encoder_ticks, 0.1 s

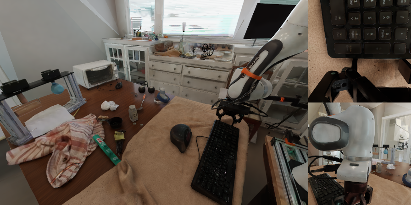R joints -15 15 -15 -153 15 166 49, 332 -218 20, -3 2 -100, 100 -6 -3, 67. Camera 396 524 544, 45 -72 -53, -85 -53 0
1875,2216,1874,303,2217,3935,2604,67

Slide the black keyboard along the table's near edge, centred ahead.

1893,2207,1869,291,2216,3962,2629,68
